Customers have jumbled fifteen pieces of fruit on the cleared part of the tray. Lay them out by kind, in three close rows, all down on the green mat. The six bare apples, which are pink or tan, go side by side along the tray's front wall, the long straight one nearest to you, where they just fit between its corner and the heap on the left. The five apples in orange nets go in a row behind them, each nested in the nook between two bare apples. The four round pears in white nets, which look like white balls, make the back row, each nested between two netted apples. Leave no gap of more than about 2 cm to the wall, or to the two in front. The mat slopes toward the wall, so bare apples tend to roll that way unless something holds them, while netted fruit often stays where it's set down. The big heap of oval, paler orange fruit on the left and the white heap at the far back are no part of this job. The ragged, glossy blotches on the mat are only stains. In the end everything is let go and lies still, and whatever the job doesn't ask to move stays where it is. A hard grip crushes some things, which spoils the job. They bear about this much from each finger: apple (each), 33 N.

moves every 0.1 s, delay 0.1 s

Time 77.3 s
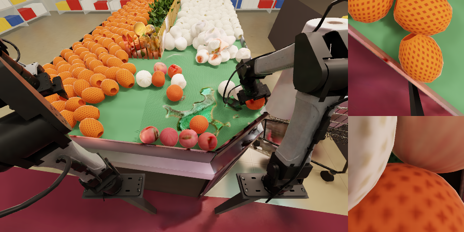C550 R597630379554582518584446495083 L391581334487596525587499550094

R501498500501501499492
R501498500501501499495
R501498500501501500495
R502487501502501499506
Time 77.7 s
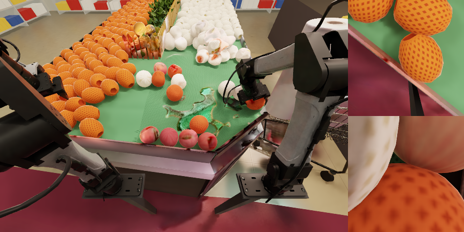C550 R596630379554582518584446495080 L391581334487596525587499550094

R501477502503501499500
R501457503504501499500
R500438503506500499500
R480423501505498502500
R461417500505496504500
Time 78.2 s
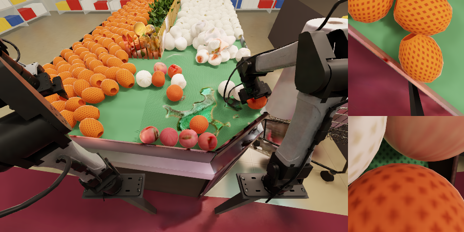C550 R596625378554583516584446497080 L391581334487596525587499550094

R437427493502493508500
R421443484497491511500
R415459473492490515500
R415466468489490517500
